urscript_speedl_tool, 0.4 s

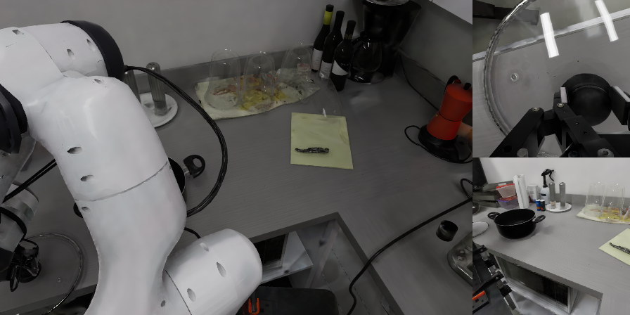R -528 820 381, 1 100 -1, -100 1 -6, 47. Camera 874, 0 73 69, 100 0 0

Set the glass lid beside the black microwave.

speedl(in_tool([-0.001, 0.000, 0.000, 0.00, 0.00, 0.00]), a=5)
rq_move(235)
